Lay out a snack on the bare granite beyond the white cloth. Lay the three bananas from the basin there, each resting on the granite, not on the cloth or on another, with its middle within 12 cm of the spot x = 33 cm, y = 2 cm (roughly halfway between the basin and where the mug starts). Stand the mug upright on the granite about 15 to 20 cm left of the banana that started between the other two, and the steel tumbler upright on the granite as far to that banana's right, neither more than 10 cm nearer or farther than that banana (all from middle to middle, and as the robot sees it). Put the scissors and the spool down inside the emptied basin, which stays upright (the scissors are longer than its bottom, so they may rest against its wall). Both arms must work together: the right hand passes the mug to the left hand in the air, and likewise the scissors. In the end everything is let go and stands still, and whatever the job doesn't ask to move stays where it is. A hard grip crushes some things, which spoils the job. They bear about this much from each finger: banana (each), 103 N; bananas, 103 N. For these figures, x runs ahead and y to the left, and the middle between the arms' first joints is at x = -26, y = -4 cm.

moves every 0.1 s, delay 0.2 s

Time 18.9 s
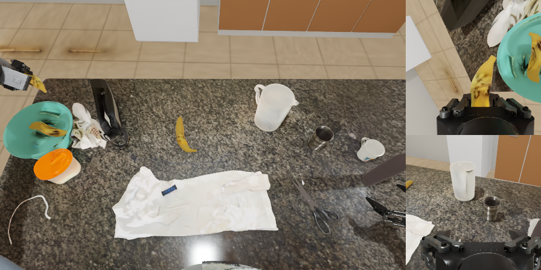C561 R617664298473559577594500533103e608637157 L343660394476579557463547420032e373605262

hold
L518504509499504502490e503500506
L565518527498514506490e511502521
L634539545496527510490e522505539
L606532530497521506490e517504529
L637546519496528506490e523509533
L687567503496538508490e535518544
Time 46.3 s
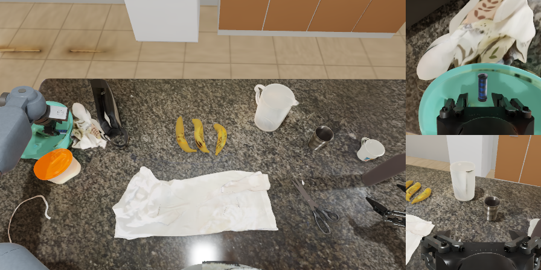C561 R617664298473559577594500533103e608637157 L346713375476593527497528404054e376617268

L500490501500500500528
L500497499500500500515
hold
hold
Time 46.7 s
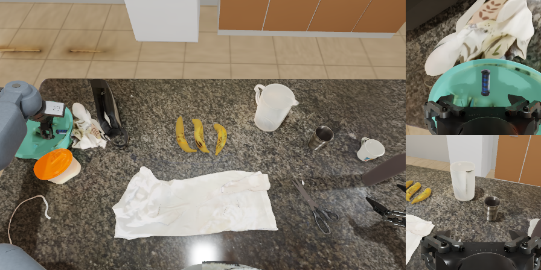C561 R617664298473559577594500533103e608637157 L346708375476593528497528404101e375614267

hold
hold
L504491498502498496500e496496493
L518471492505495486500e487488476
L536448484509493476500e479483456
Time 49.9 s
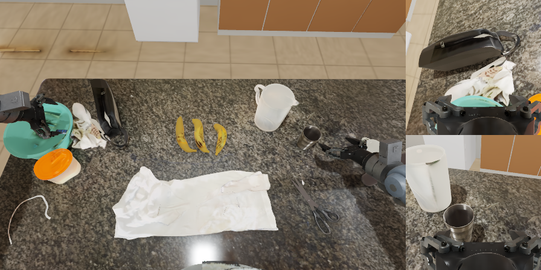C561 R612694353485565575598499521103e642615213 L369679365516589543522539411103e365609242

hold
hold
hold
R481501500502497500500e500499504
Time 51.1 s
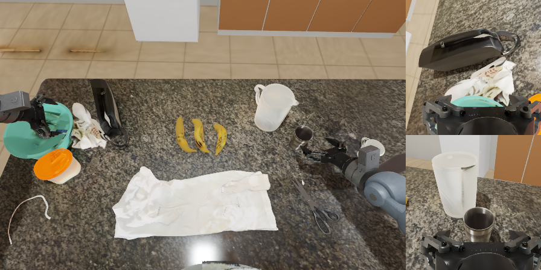C561 R594694352476558578596499530103e642614217 L369679365516589543522539411103e365609242

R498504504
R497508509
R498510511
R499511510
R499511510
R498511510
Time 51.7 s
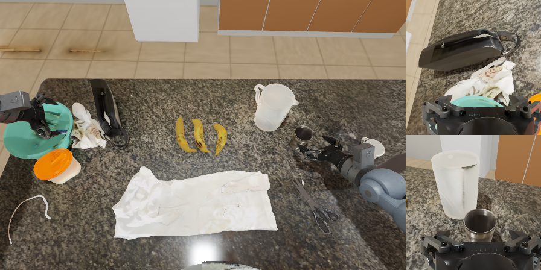C561 R593697355476558578595499530103e642612222 L369679365516589543522539411103e365609242

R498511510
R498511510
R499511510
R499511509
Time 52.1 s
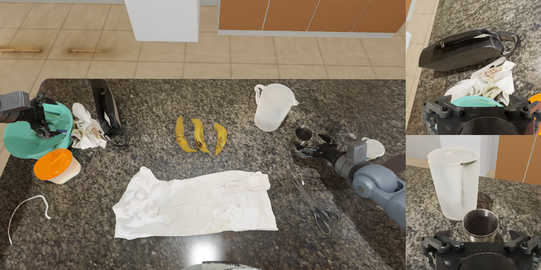C561 R591700360476558578595499530103e641611230 L369679365516589543522539411103e365609242

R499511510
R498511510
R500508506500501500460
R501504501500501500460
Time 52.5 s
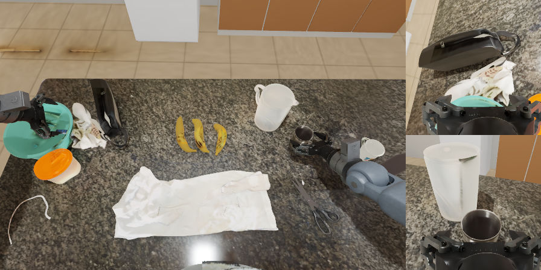C561 R590704364476558578595499530103e640610237 L369679365516589543522539411103e365609242

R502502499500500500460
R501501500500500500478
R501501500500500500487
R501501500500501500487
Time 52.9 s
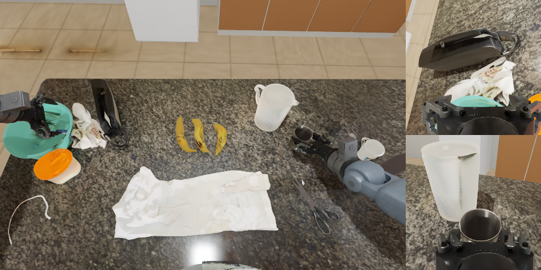C561 R590705365476558578595499530066e640610240 L369679365516589543522539411103e365609242

R501501500500501500487
R500495499
R499489499
R499484500
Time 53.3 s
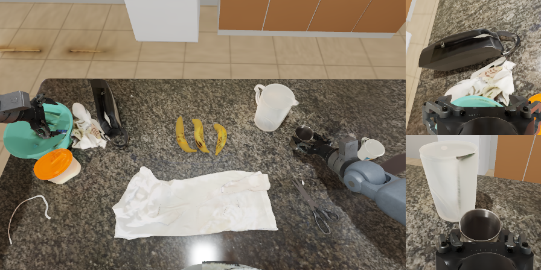C561 R590705365477558578596499529066e640610239 L369679365516589543522539411103e365609242

R498480502
R498487502
R498493502
R498497501
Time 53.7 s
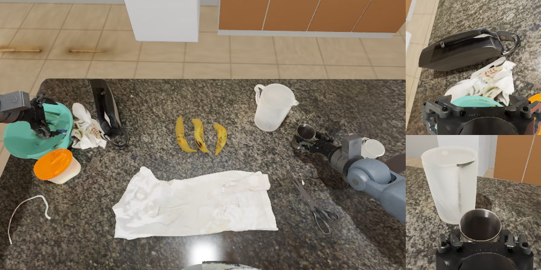C561 R590701364477558578596499529066e641610236 L369679365516589543522539411103e365609242

R499497501
R499497501
R499497501
R499498501
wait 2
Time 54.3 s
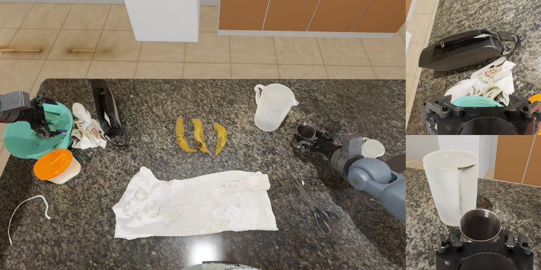C561 R590700365477558578596499529066e641610236 L369679365516589543522539411103e365609242

hold
R484501494499496500490e500500501
R455503482498489501490e499501504
R447503478497488502490e499501505
R469503486498493502490e499500503
R491501496
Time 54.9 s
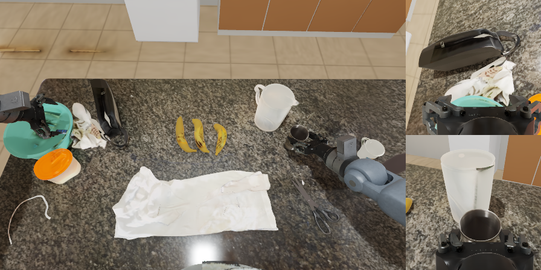C561 R577700360468559574592501539066e641610236 L369679365516589543522539411103e365609242

R500502499
hold
hold
R477499505500496498490e497500517
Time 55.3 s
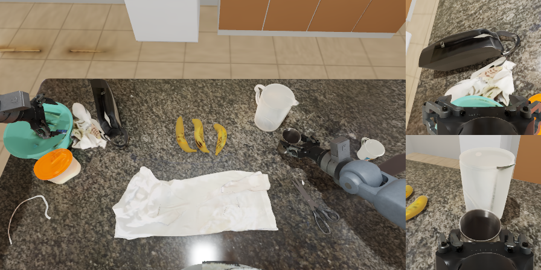C561 R575700359466559573591502541066e640610239 L369679365516589543522539411103e365609242

R421495514501487497490e487504551
R369489512502480499490e476513574
R378491500502482502490e476517561
R441497494500491502490e488511527
R491502498
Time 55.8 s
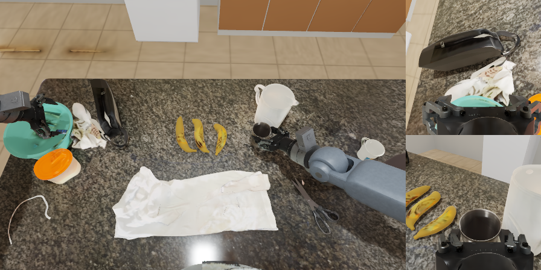C561 R541697363454558567582498557066e635612255 L369679365516589543522539411103e365609242

R502501501
hold
hold
hold
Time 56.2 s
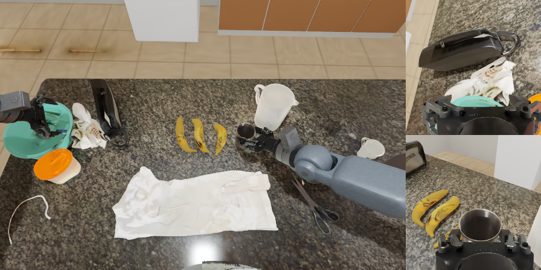C561 R532697362451558565579499561066e632615261 L369679365516589543522539411103e365609242

hold
R501506500
R501512500
R500516499
R499517499
R499513499
R500509500e496495508
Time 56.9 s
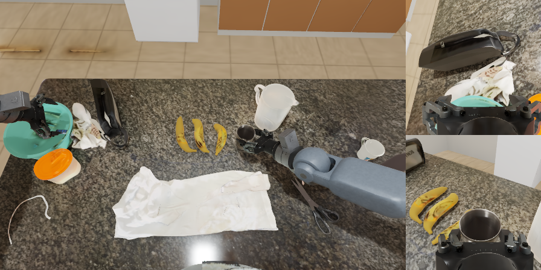C561 R533702362451558565579499561066e632616263 L369679365516589543522539411103e365609242

R500505500500500500539e496493507
R500501501500500500539
R500499501500501500531
R499500500500500500512
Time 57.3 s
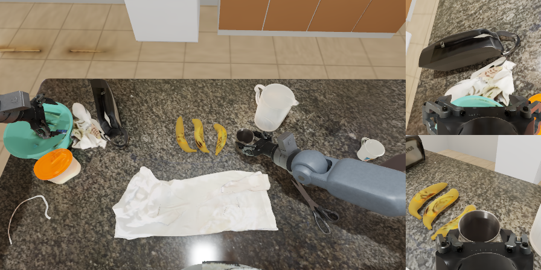C561 R533705362451558565579499561082e631615265 L369679365516589543522539411103e365609242

hold
hold
hold
hold
